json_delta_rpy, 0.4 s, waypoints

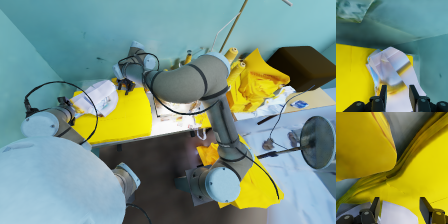R 643 124 60, -37 44 -81, -76 -65 0, 64. L 477 361 167, 67 23 -70, 72 2 69, 38. Camera 69 4 740, 46 -19 -86, -22 -97 10

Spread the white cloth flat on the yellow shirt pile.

{"right": {"position": {"x": -1.6, "y": 1.1, "z": -1.7}, "rotation": {"roll": 0.1, "pitch": 0.1, "yaw": 0.1}, "grip": 0.73}, "left": {"position": {"x": 11.0, "y": 0.2, "z": -14.9}, "rotation": {"roll": 1.0, "pitch": -2.9, "yaw": 0.6}, "grip": 0.44}}
